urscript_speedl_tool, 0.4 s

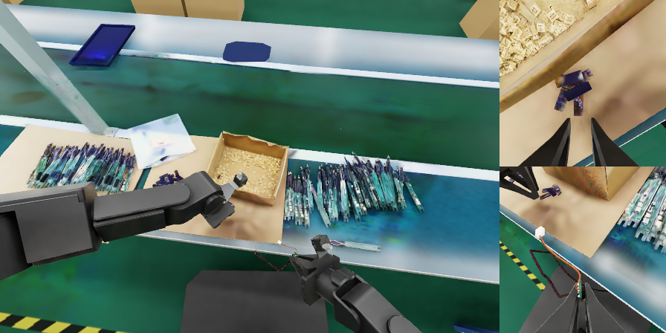R 110 575 68, -52 66 54, 84 29 46, 6. L -85 591 187, 5 100 4, 65 0 -76, 21. Base. Camera 620, 0 87 49, 100 0 0

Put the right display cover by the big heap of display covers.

speedl(in_tool([0.000, 0.000, 0.000, 0.00, 0.00, 0.00]), a=5) # right
rq_move(255) # right
speedl(in_tool([0.009, -0.004, 0.006, 0.00, 0.04, 0.03]), a=5) # left
rq_move(200) # left
set_base([0.000, 0.000, 0.000])
